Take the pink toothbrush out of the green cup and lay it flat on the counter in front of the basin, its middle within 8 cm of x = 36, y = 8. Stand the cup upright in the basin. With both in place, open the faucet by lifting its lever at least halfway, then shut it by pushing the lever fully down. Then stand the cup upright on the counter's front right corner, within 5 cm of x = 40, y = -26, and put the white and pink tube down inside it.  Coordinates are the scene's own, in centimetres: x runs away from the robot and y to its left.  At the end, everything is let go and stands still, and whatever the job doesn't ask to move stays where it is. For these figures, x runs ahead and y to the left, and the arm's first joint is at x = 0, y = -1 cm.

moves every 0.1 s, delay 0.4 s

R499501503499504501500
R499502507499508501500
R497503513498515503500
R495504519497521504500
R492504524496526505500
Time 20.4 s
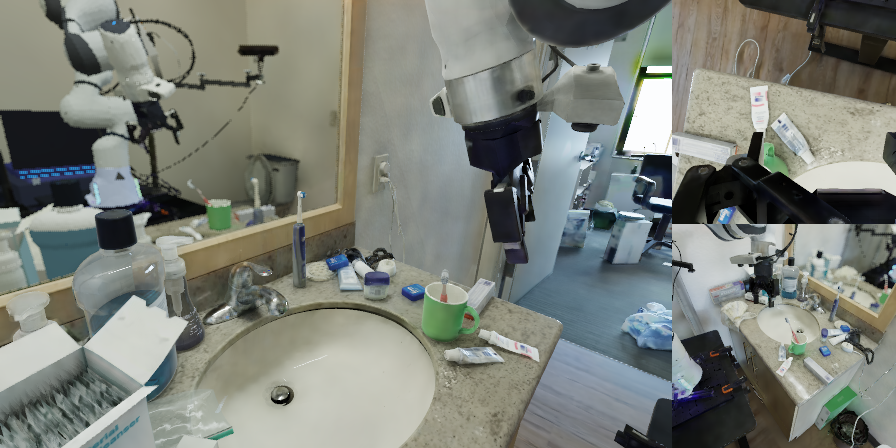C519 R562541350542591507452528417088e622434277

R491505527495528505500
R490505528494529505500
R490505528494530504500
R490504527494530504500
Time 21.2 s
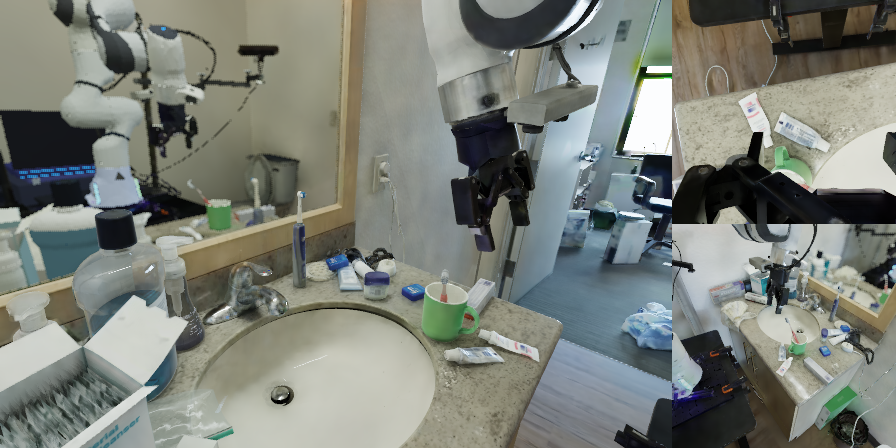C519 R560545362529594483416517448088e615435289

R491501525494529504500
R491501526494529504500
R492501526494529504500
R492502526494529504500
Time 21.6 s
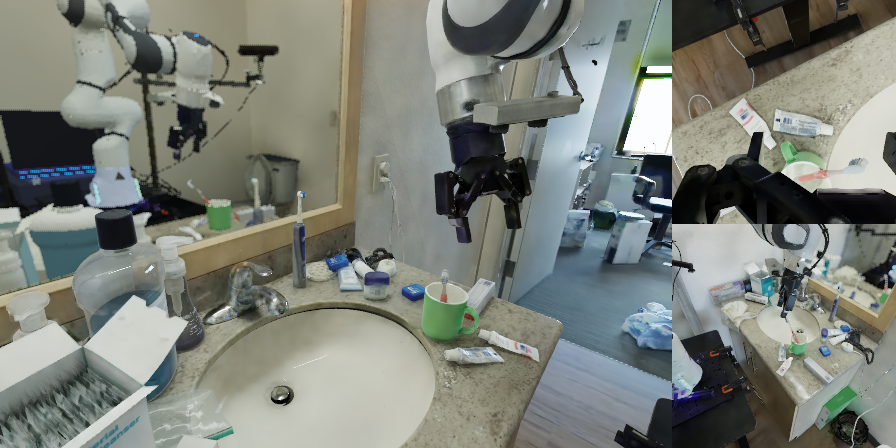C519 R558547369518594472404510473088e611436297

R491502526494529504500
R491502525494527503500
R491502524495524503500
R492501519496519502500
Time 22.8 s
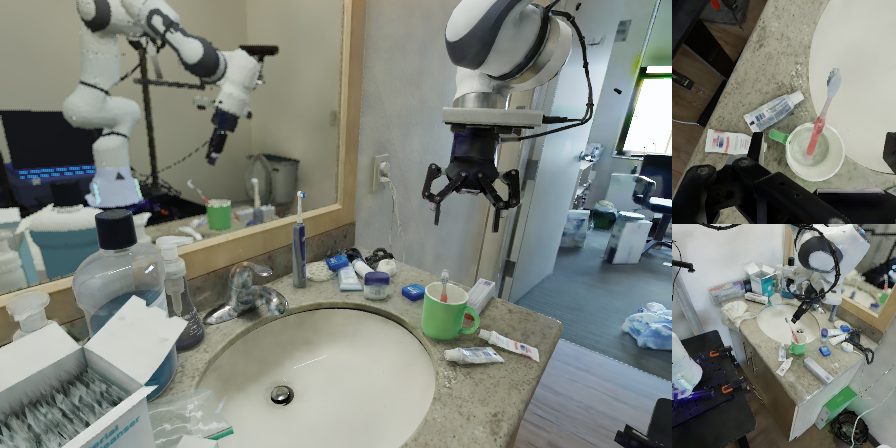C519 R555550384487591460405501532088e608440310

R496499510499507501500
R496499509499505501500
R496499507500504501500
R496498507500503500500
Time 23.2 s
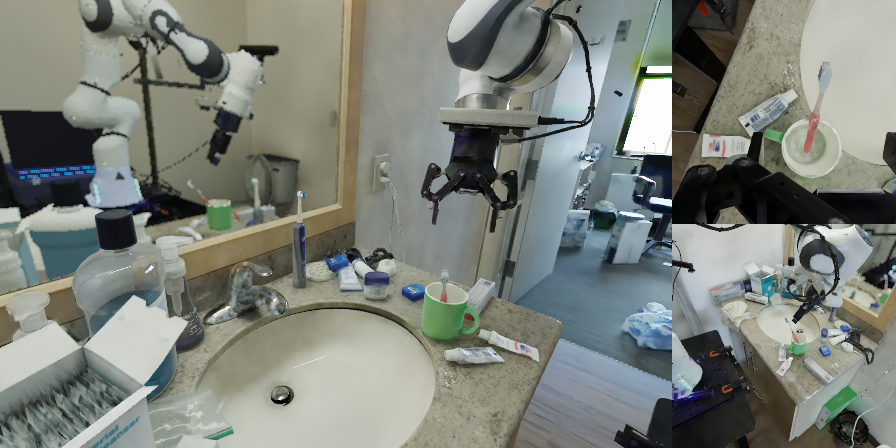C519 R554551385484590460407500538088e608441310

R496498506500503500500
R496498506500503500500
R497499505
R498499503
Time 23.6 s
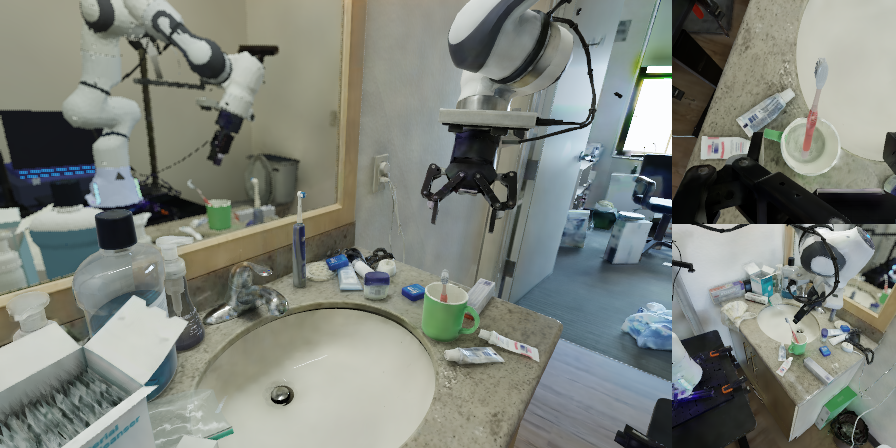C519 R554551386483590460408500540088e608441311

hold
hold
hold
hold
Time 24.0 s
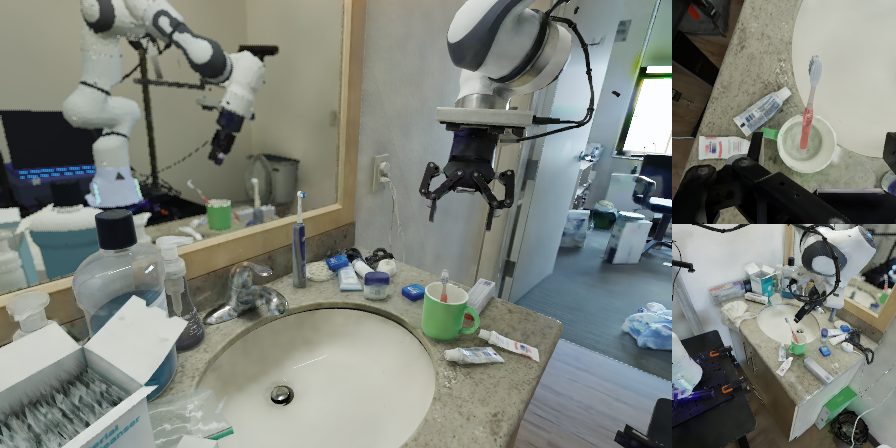C519 R553550387482590460409500542088e608441311

hold
R497513492497500502483
R493526486493500503483
R494527485493500503485
R493535482492499504480
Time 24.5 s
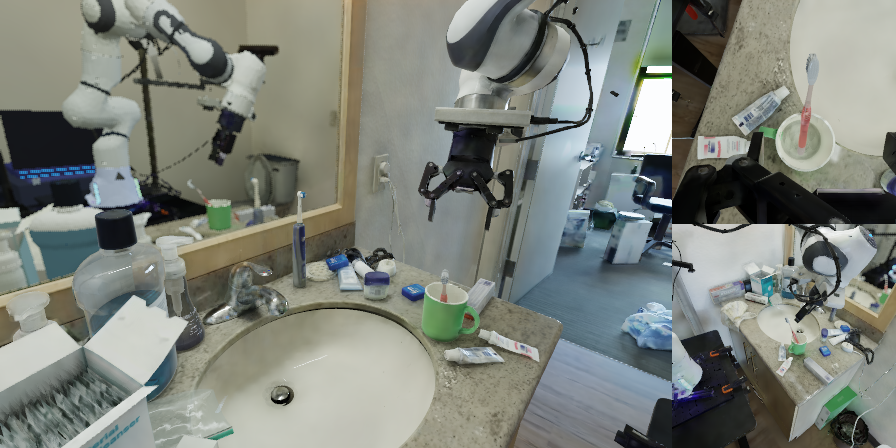C519 R553550388481590460409500542087e607442313

R492538480492498505484
R493533482494498505486
R494534483496498504490
R494534484497498504493
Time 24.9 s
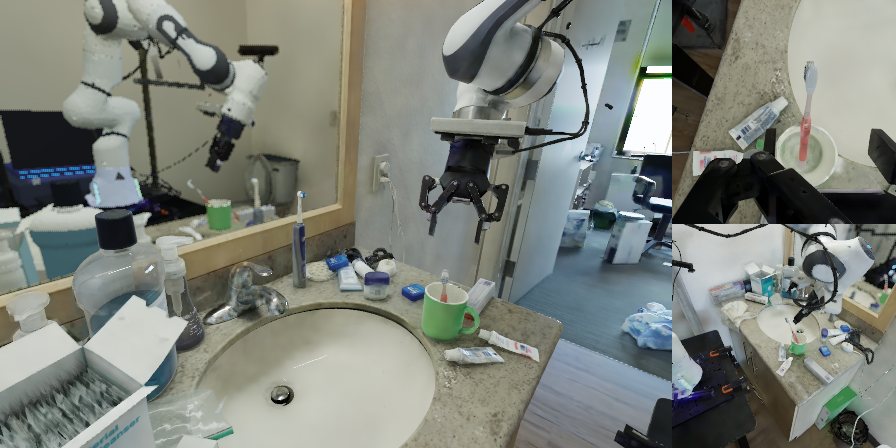C519 R551557385479587455411501545069e606443315

R496529486499498503492
R497525488500497503500
R499519491501497502500
R499513492501498502500
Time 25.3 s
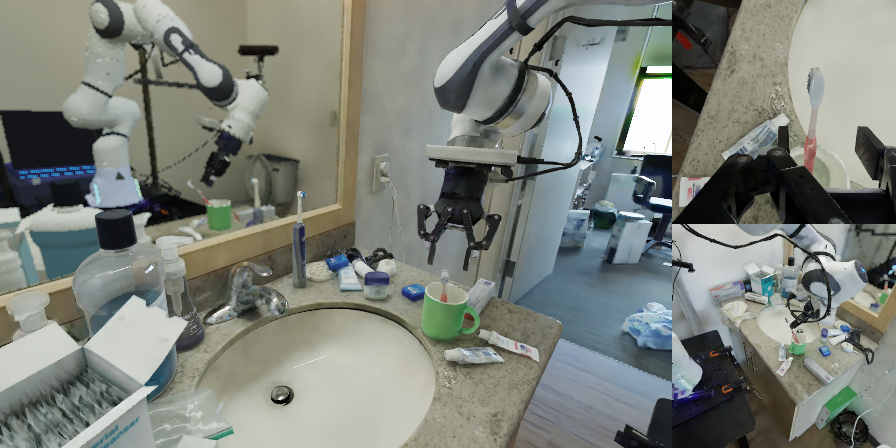C519 R548568380476582449411502545048e603447320

R499509493501498502500
R500506493501498502500
R500504494501497502500
R500503494501497502500
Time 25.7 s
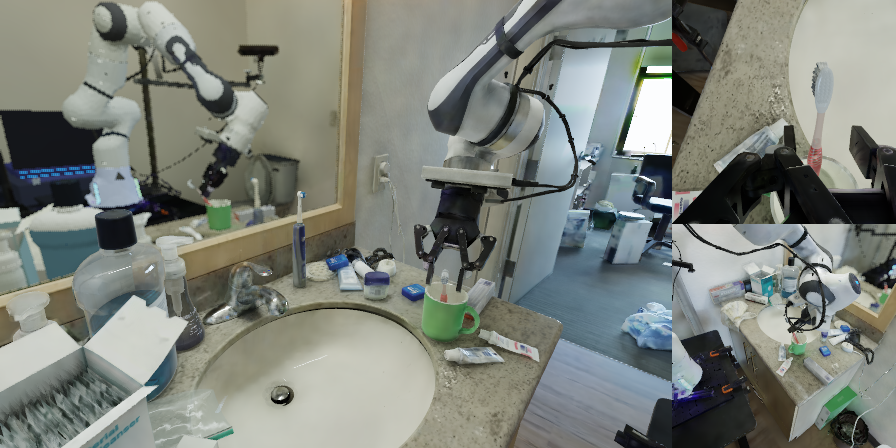C519 R548574378476582448411502545046e601448322

R500503495502497502460
R501503495502498502460
R501502495502498502460
R501501495501498502467
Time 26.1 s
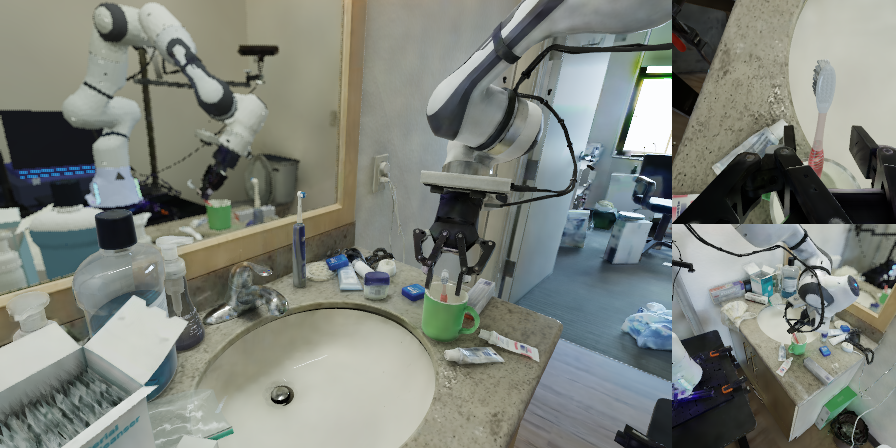C519 R547574378476582447411502545045e601449323

R501499496501499502477
R501498497500499501488
R502497498500500501493
R502497499500500500493
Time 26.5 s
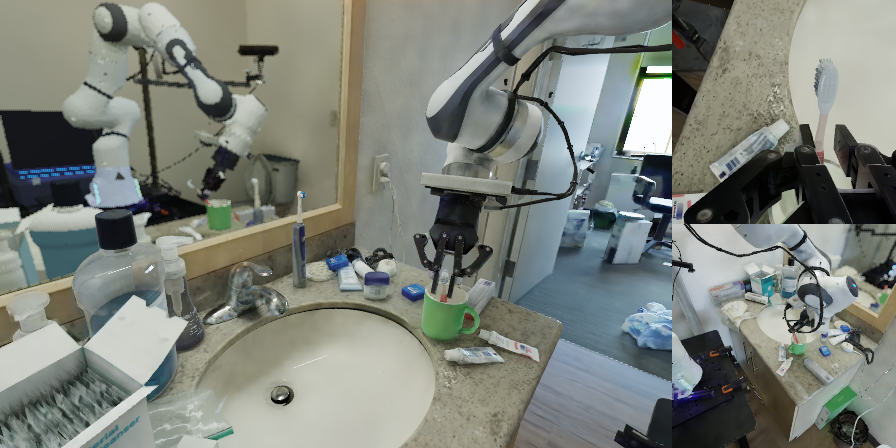C519 R547576377476582448410501544012e601449322

R501497500500500500493
R500498500
hold
hold
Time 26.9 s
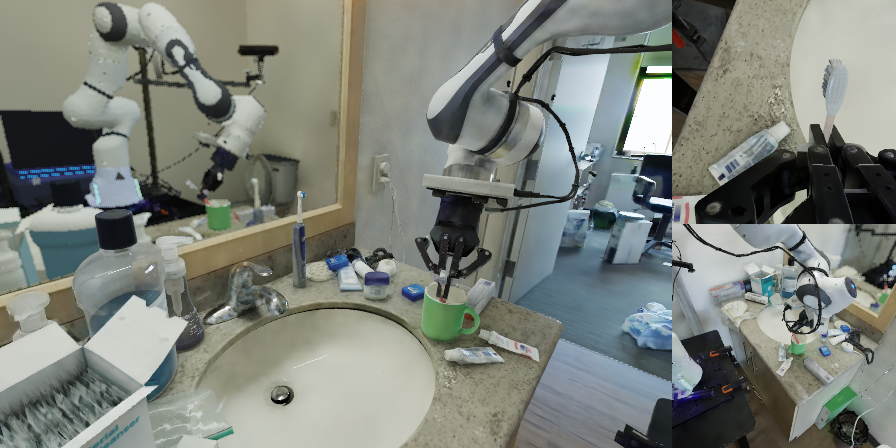C519 R548575377475582448410500543007e601448322

hold
R500484499
R499467497
R499445495
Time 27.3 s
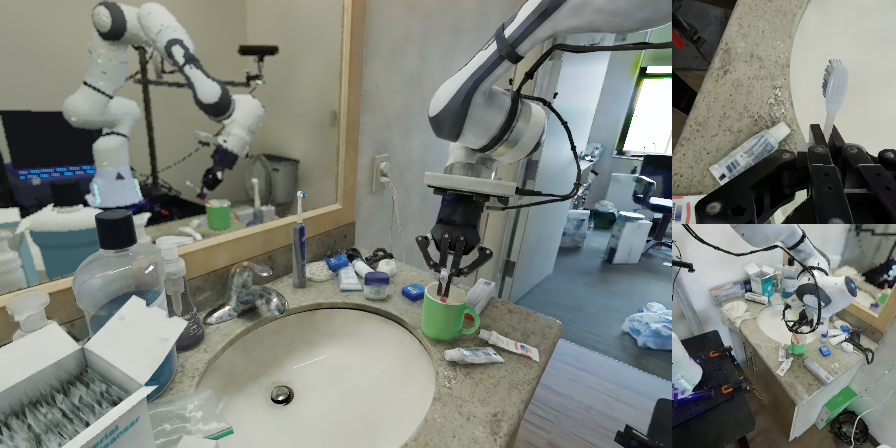C519 R547575377475582448410499543007e602447321

R499428493
R500430493
R502438494499501497493
R503461496499501496493
R504481498498501496493
R504495500498500496493
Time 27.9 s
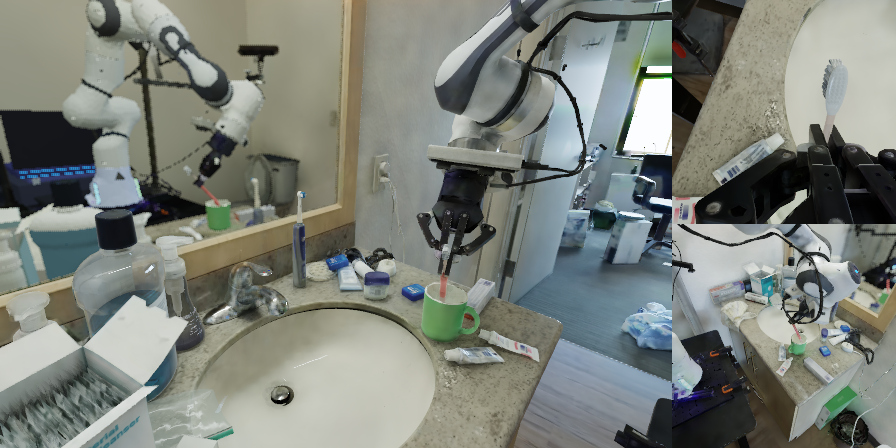C519 R546556375473581449410496542007e606443314

R503502500498500496493
R503503501498500496493
R503503501498500496493
R502502501498500496493
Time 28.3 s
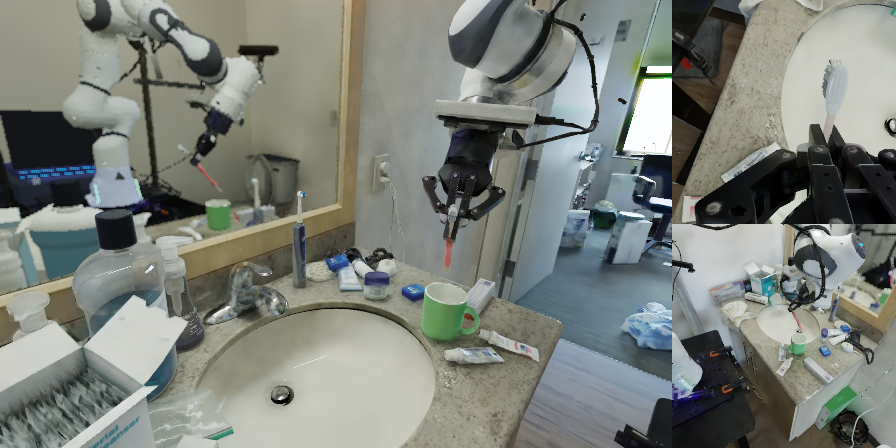C519 R546548374472582450410496543007e609440309

R500501502498500498493
R499500503
R498499503
R499499503
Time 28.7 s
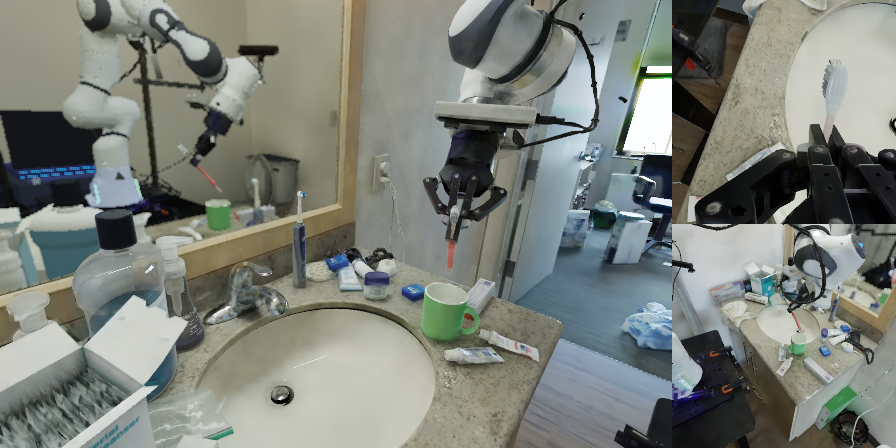C519 R547549374474582449410498543007e608440309

hold
hold
hold
hold
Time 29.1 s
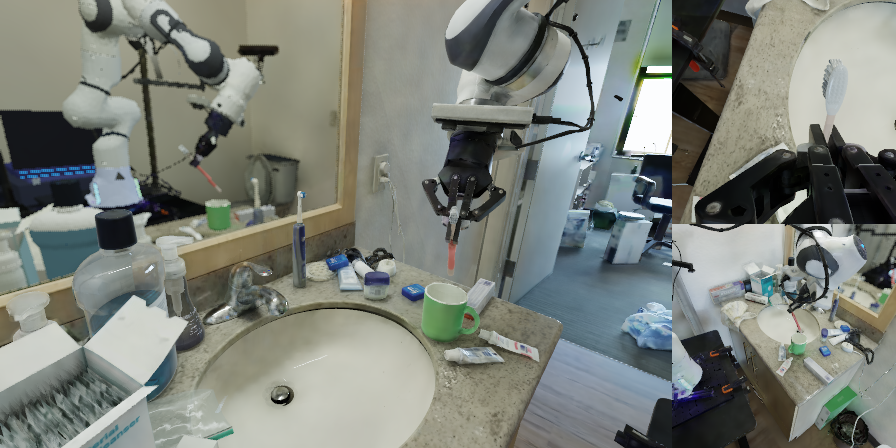C519 R546549375475582448410500543007e608441311

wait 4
R499505491505501497493
R498510483510501494493
R497517472517503491493
R496520463522503490493
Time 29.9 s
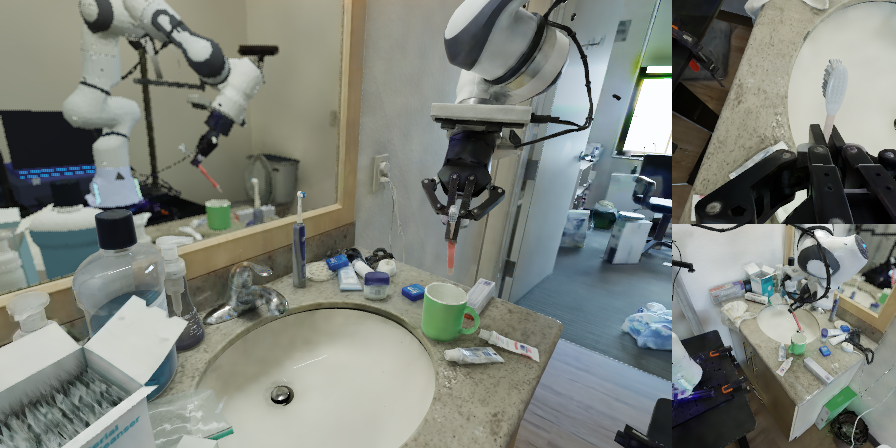C519 R547549375475582448410500543007e608441310

R497520456524504489493
R500520453525504489493
R502520453526504489493
R504521455526504490493
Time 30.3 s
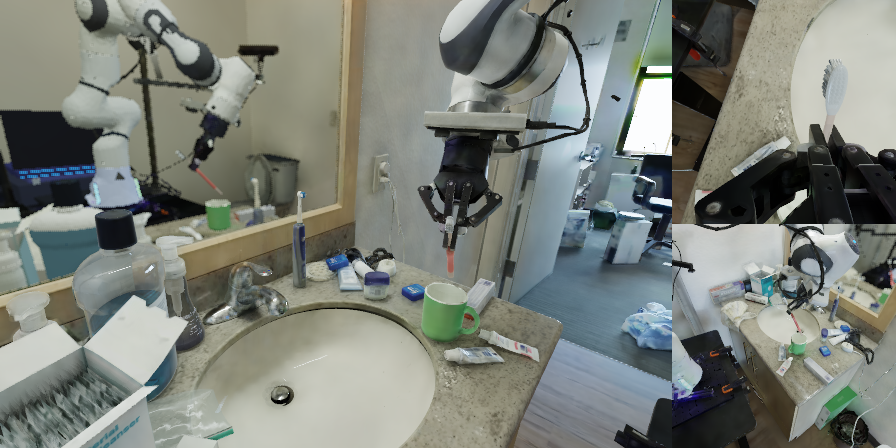C519 R544555370483590459410503544007e609439304

R504522456526504490493
R505523458526504490493
R504526460525504491493
R503528461524504491493
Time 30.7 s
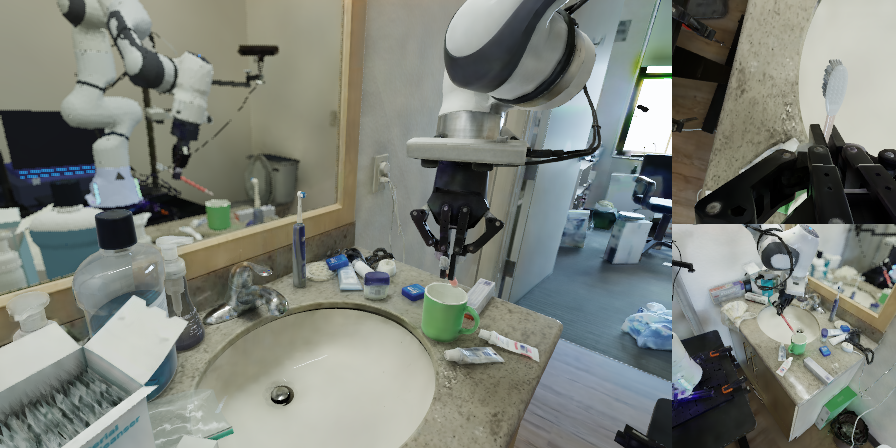C519 R542560359494598479412505547007e612436293

R503523470519503494493
R502526474516502496493
R502530477515502496493
R502535478514502496493
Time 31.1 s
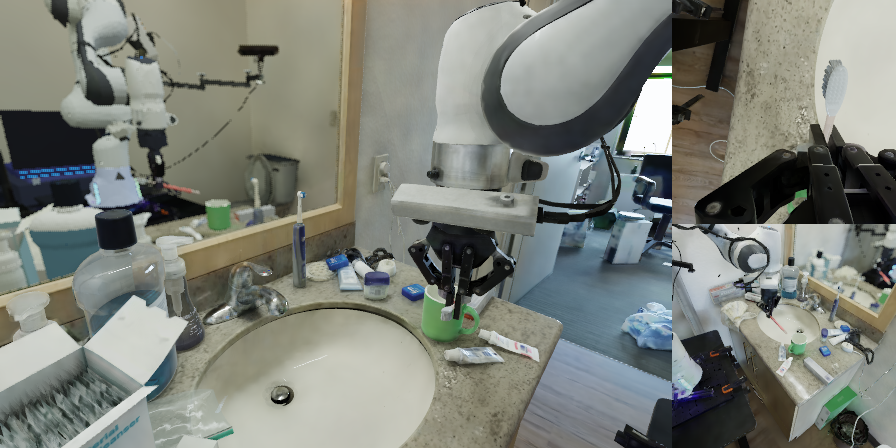C519 R542569346509599506414504551007e613434284

R499543477511502497493
R497547477507501498493
R497544481504501499493
R496542484
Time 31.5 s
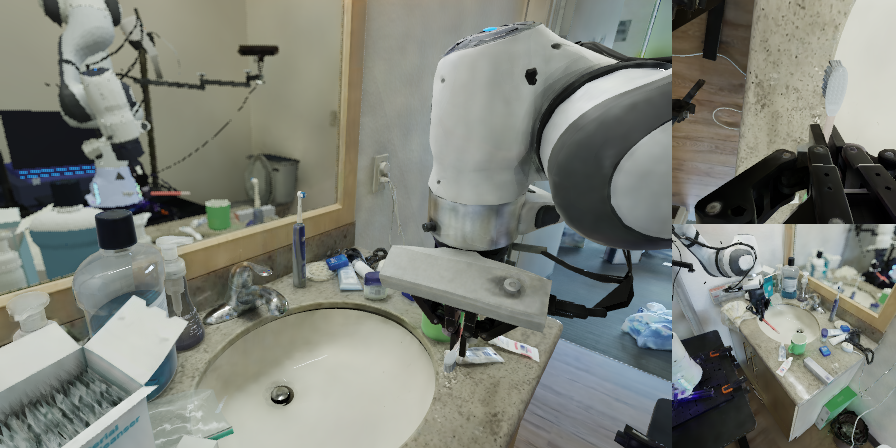C519 R543576339516596523415502553007e610435285

R494536487
R493531489
R493525491498500502493
R494522492498500502493
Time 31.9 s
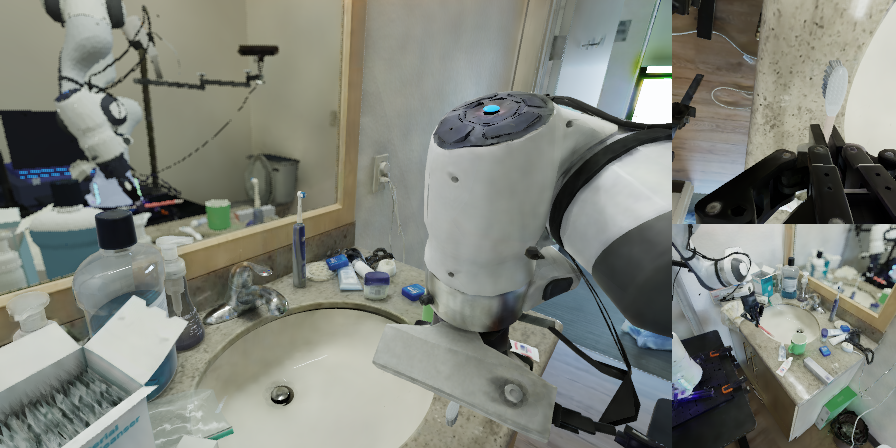C519 R543586335520593530416500554007e604437290

R495519492498500502493
R496517492497500502493
R496515493497499502493
R496514493497499502493
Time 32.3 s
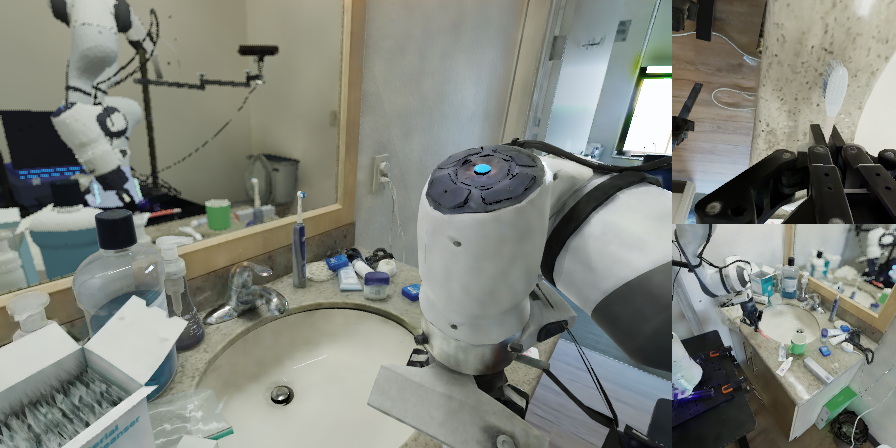C519 R543594333520593531416500554007e598439298

R496514492497499503493
R496512491497499503493
R496511491497499503493
R496509491497499502493
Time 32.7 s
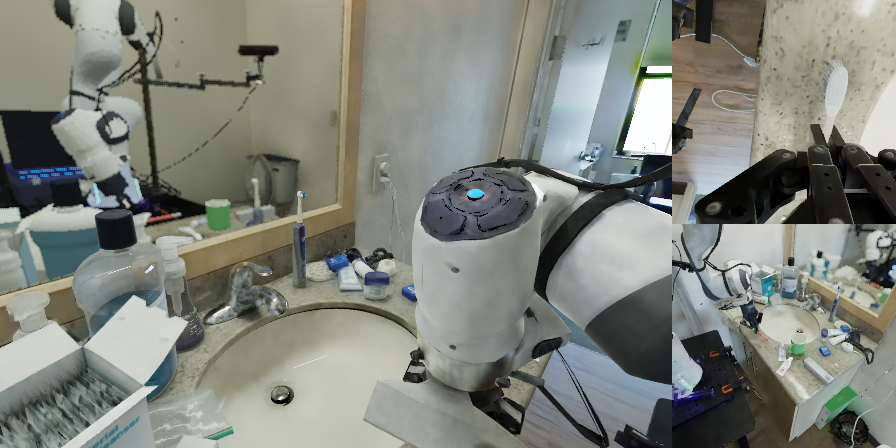C519 R542597333521593531416500555007e596441301

R496507492497499502493
R496505492497499502493
R496504492498499502493
R497504492498499502493
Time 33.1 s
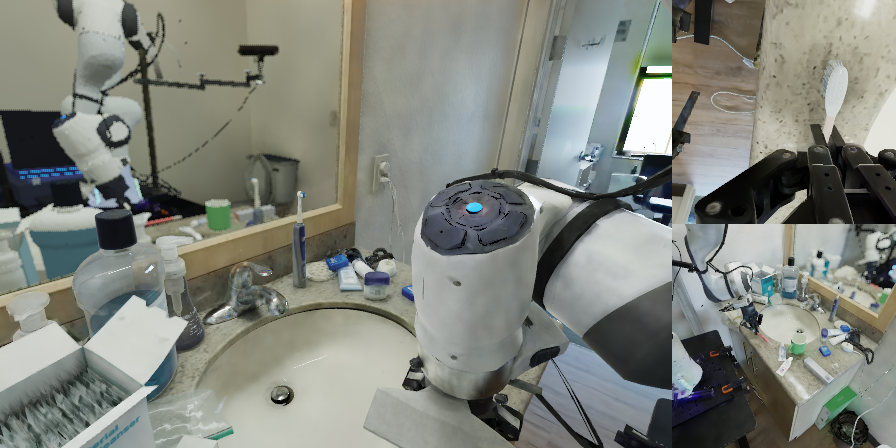C519 R542599333520593531416500555007e595442303

R497504492498499502493
R498504492498499502493
R500503494
R501502496
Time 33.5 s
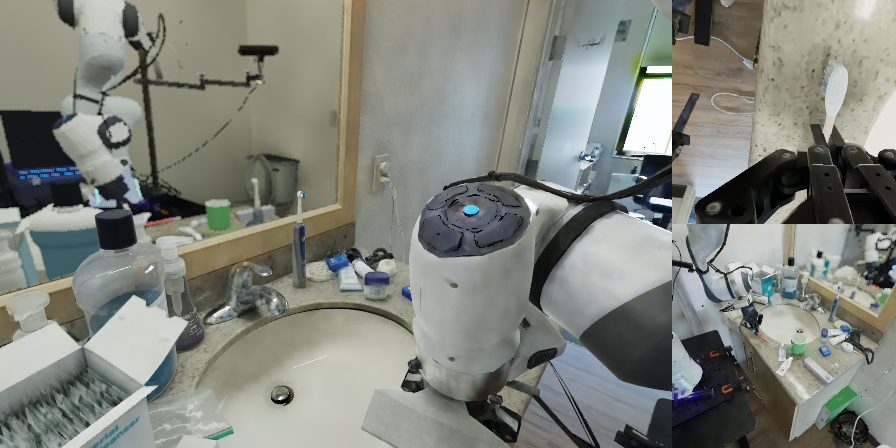C519 R542599333520593530416500555007e594442303

R502501498
R502500499
R502499500
R502499501
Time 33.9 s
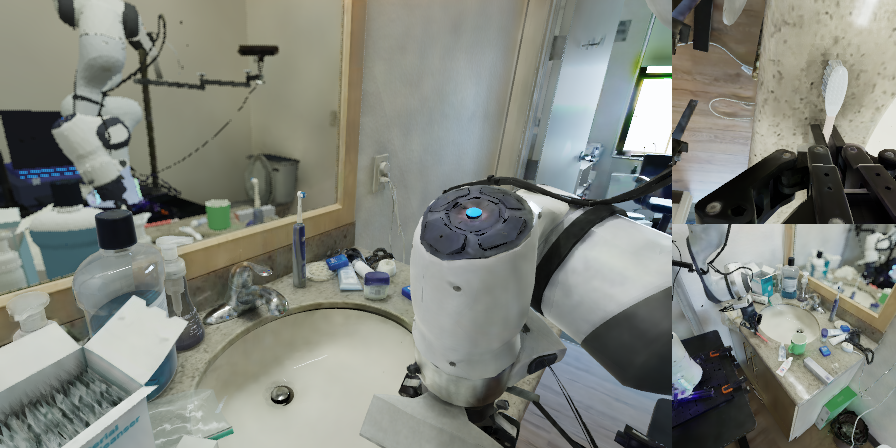C519 R541600331518594529416500554007e594442304

R501498501
R501498501
R500498501
R500498501
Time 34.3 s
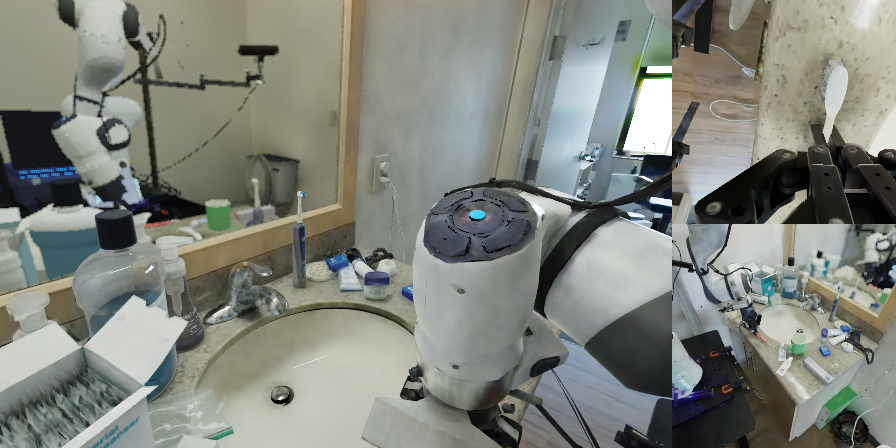C519 R541600331518594529416500554007e594442304

R500498501
R500498501
R500498501
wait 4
R501500500500500500525
R501500500500500500525
R500500500500500500524
R500500500500500500514
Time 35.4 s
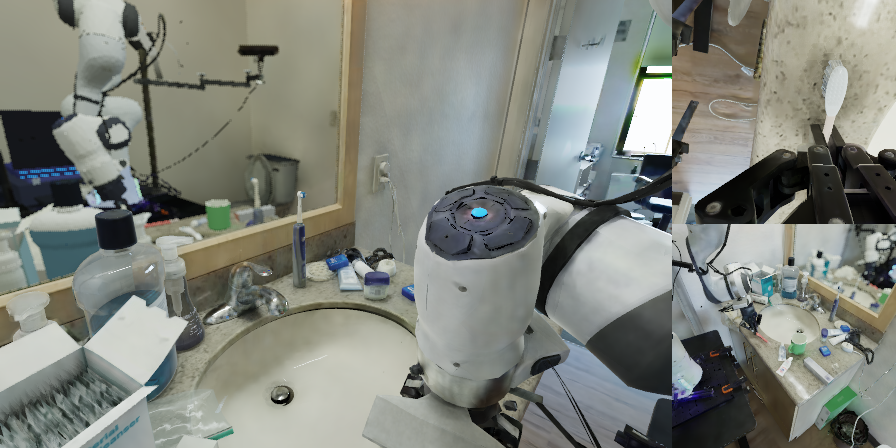C519 R541600331518594529416500554007e594442303

R500500500499500500505
hold
hold
hold
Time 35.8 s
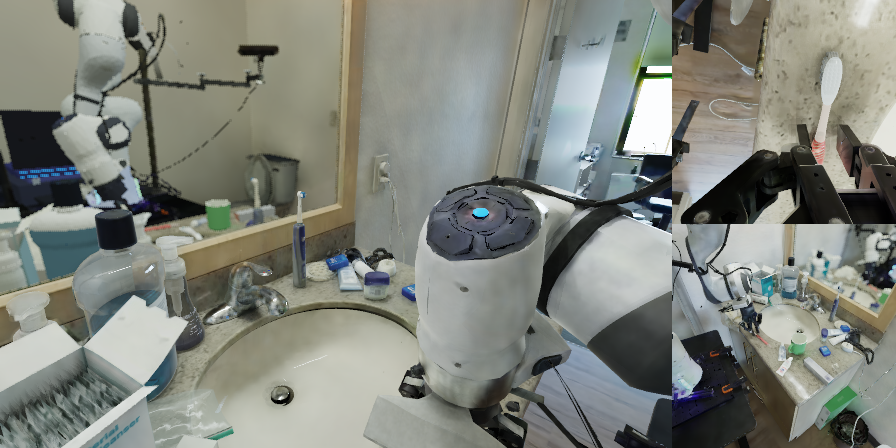C519 R542600331518594529416500554032e594442303

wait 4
R499482500
R497464502
R497442511500494500500
R499428520500489500500
R506432531499482499500
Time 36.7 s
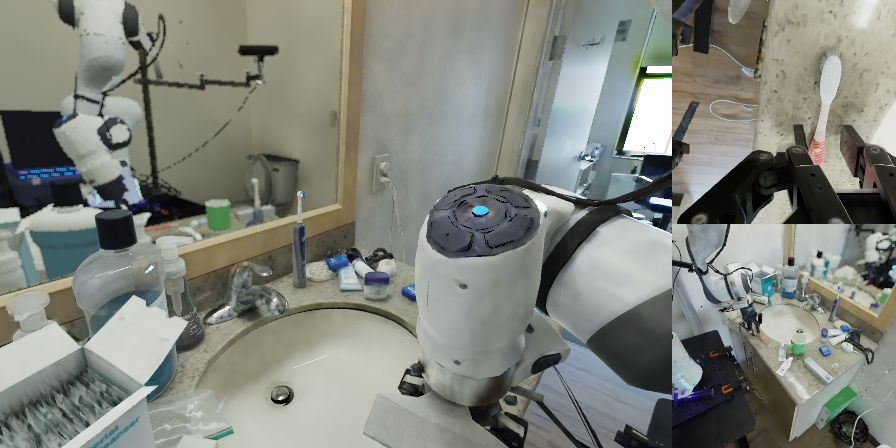C519 R541599331518595527416501555032e597440300

R511442536498478498500
R515460538496475497500
R515474537494474496500
R512486536492474497506
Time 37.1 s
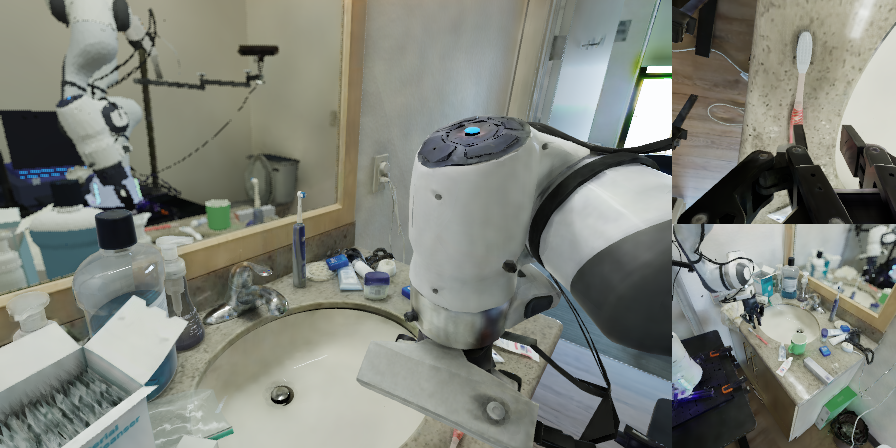C519 R538584335514596525412501547032e604437291

R508493535491474497506
R505496536491473498506
R502496537491473498500
R500497537491473498500
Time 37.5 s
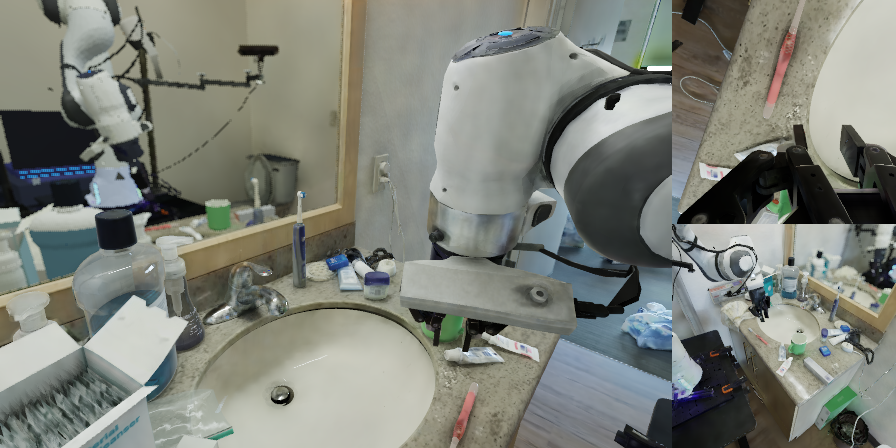C519 R542572347509597523403504523033e612434282

R498498538490473498500
R498500538490473498500
R498502539490473497500
R500506540490474496506
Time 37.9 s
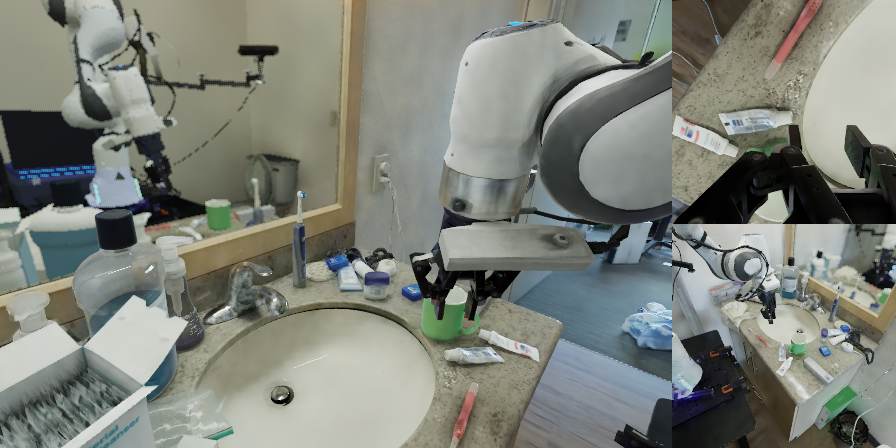C519 R545569357504598518400505495039e614434285

R500510539489475496505
R499516536490479496505
R498520532491484496500
R497522526493488496500
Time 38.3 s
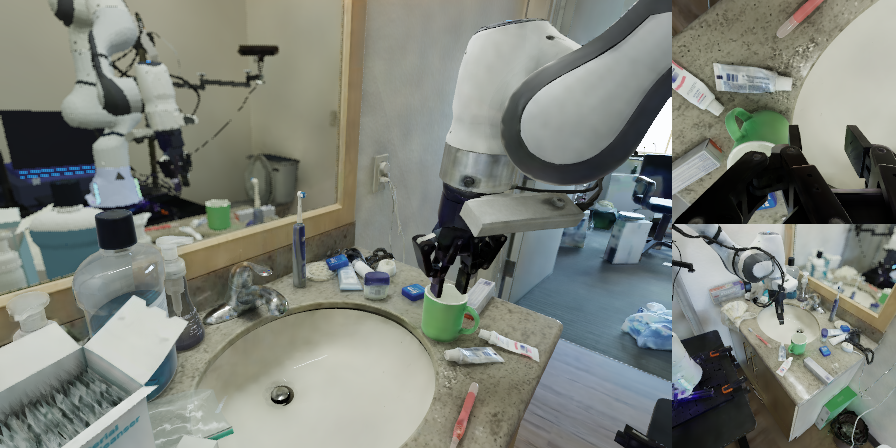C519 R546567369500599512405504468040e613435290

R496518517494492496500
R496517513495494496500
R496515510495496497500
R497515509496497497500
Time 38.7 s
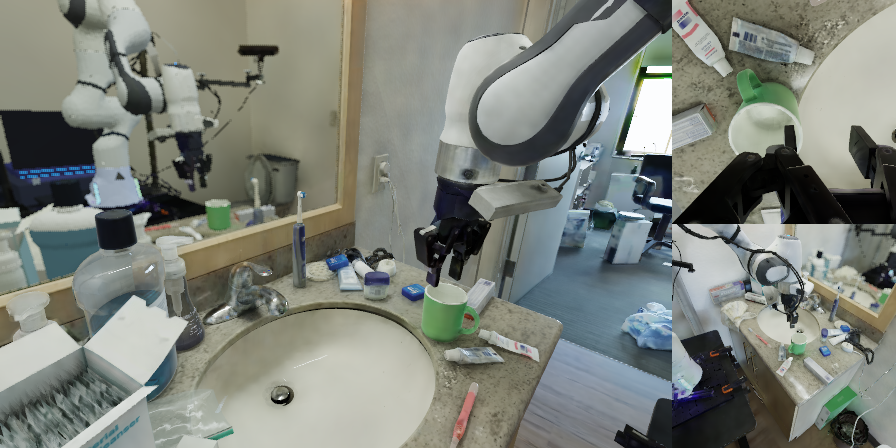C519 R547570379499600506413502450045e609437299

R498514508496498497500
R498515508496499497500
R498515508497499497500
R498513506497499497500
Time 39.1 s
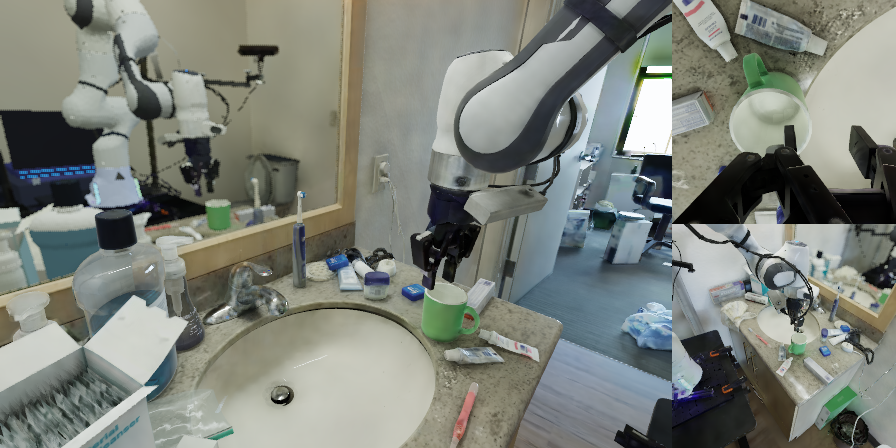C519 R547573382500600504416502446045e607439303

R498512506497499498500
R498511505498499498500
R498510505498500498500
R497509504
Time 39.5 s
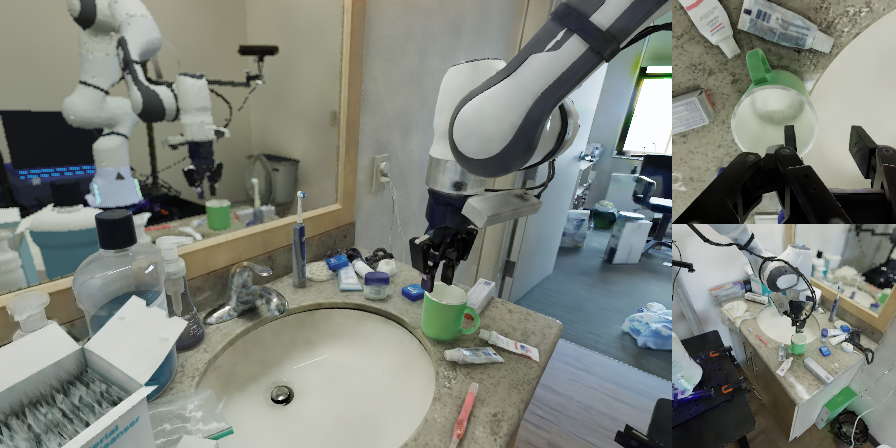C519 R547575384500600503416502446045e606439305

R496508504
R496507503
R497507503
R497506502
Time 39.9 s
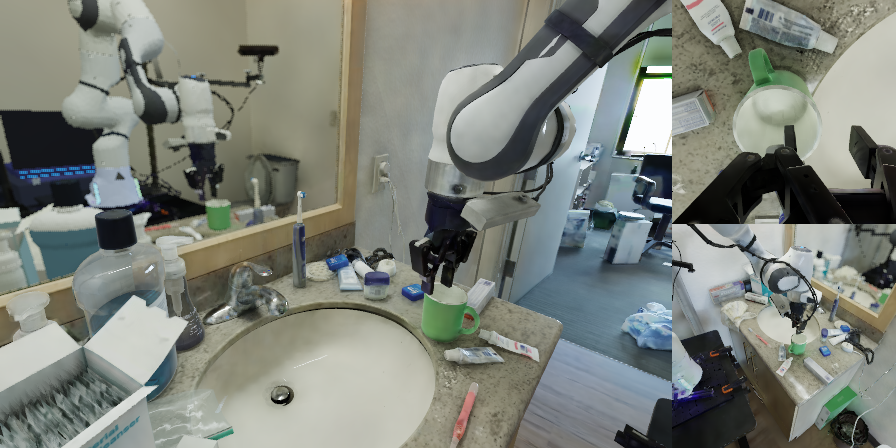C519 R547576384501600503416502445045e605440307

R498505501
R499502500
hold
R501498499
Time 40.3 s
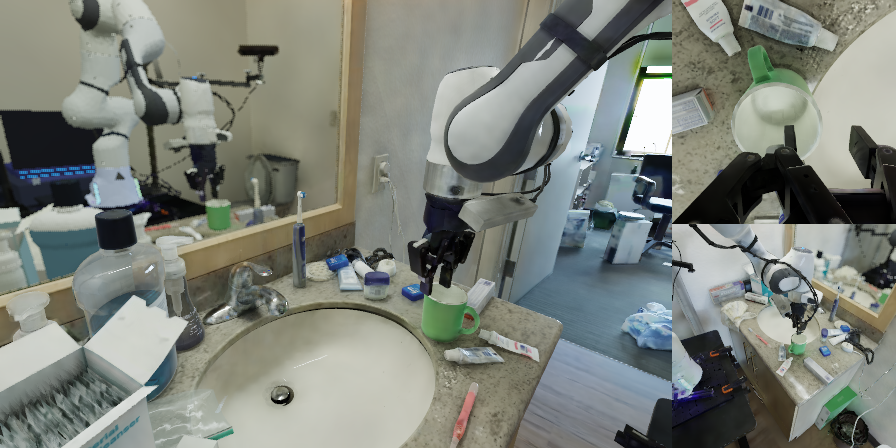C519 R546577385501600502416502445045e604441308

R501498499
R502498499
R502498499
R502499499
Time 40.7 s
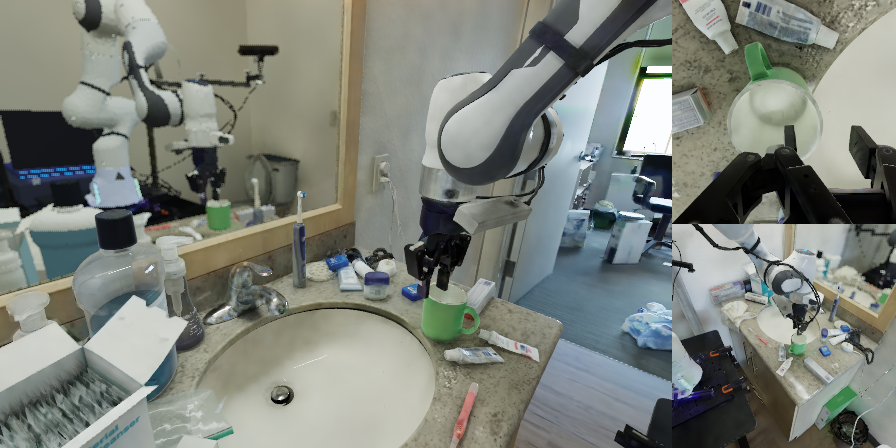C519 R546578385502600501416502445045e603441309

R501498499
R501498499
R501498498
R501498498
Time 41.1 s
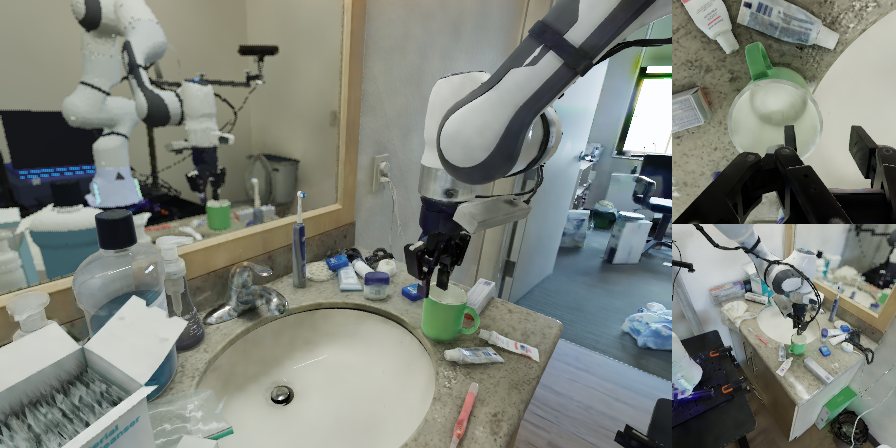C519 R546578385502600501417502445045e603441309

R501499498
R501499498
R501500498
R501500498
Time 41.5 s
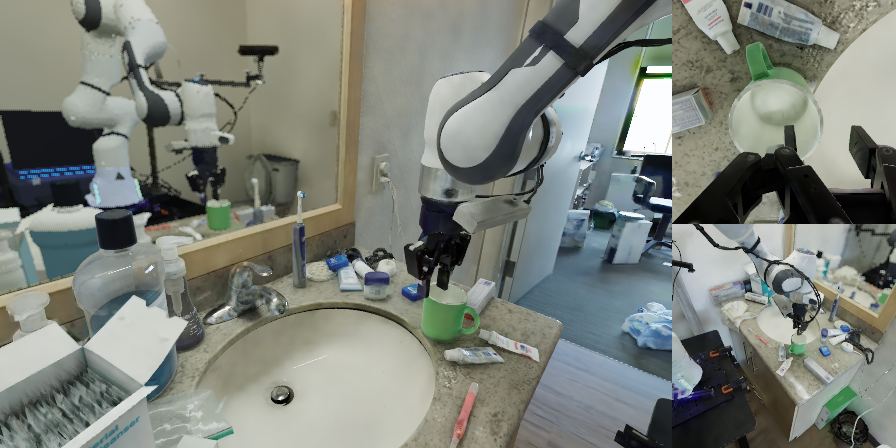C519 R546578385502600501416503445045e603441309

R501501498
R501501499
hold
hold
hold
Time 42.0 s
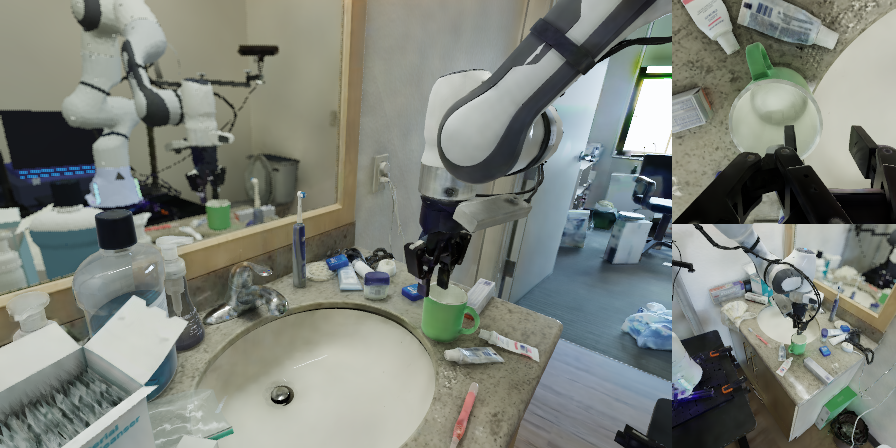C519 R546578385502600501416503445045e603441309

hold
R500509501
R500518500
R499522501
R497524502
R496522504
R496519505
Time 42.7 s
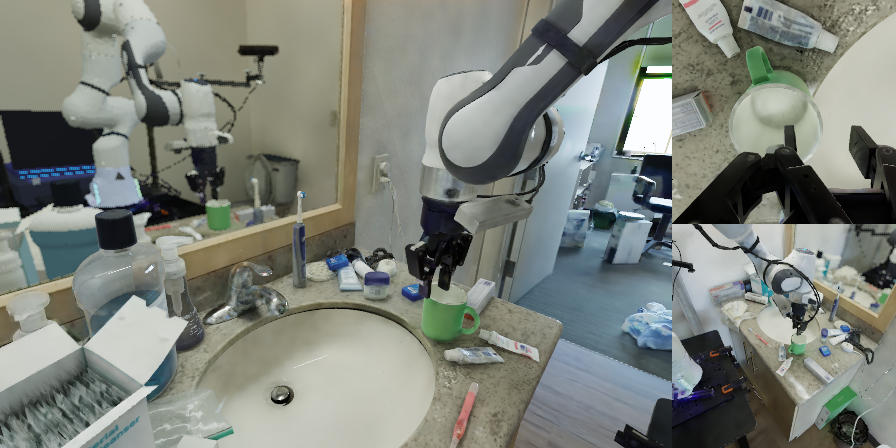C519 R547578384503600501416503445045e603441309

R495515505
R495512505
R495509505
R495508505
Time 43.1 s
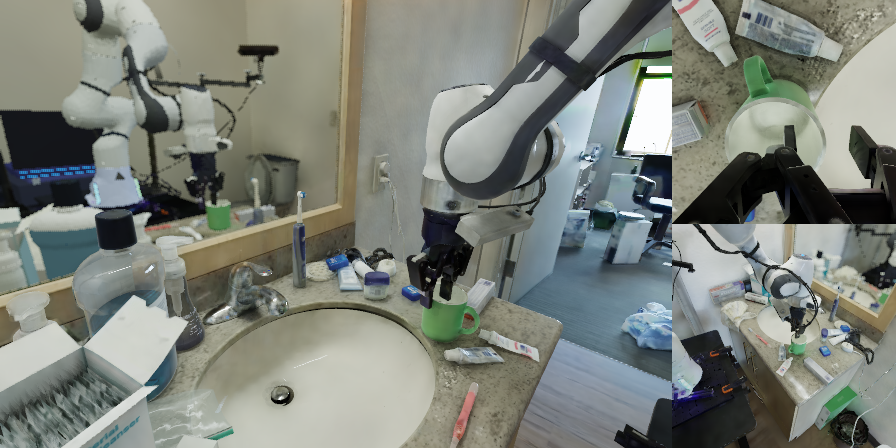C519 R547584383503600501416503445045e602442311

R495507506501500501460
R496507506501500501460
R496507505500500501460
R497505504500500500468
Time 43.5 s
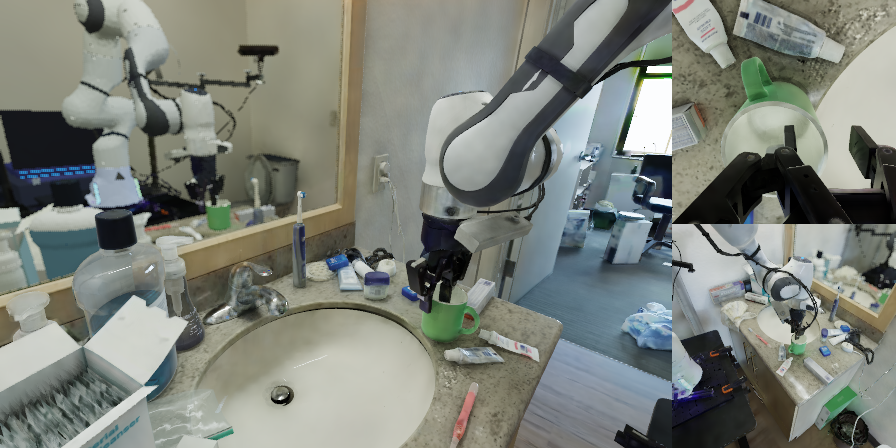C519 R547584383503600501416503445045e601443312

R497502503500500500478
R497500503500500500488
R499499502500500500495
R500499501500500500495
